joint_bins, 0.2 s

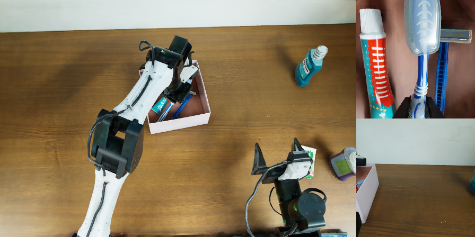R joints 4 1 0 -4 0 1, 247 -233 176, 99 7 -8, 7 -100 0, 98. L joints -26 142 127 -67 4 11, 458 17 43, 8 -12 -99, -60 -80 5, 12. Camera 39 35 907, 37 -2 -93, -4 -100 1

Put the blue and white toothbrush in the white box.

128 128 128 128 128 128 255 128 127 127 129 129 128 0
